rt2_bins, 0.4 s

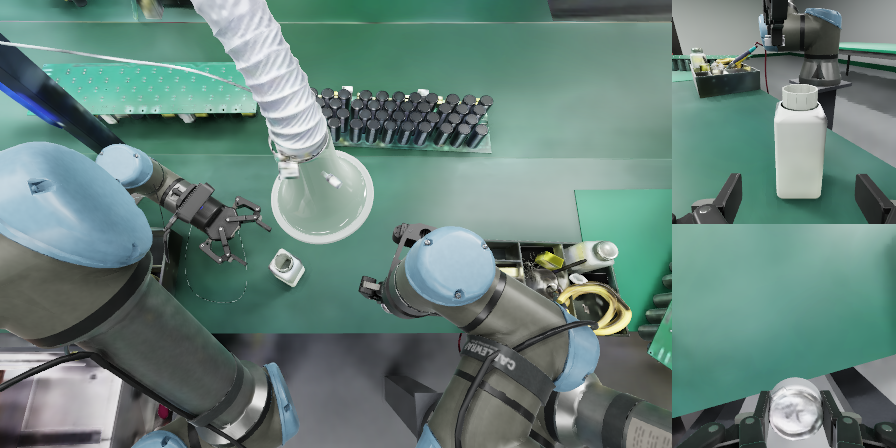R 252 -108 168, 0 0 -100, -28 -96 0, 42. L 378 166 73, -50 -83 -24, -86 52 0, 88. Camera 189 -1 790, 32 0 -95, 0 -100 0

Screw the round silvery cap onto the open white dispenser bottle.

0 128 128 128 128 128 128 250 106 94 118 128 128 128 0
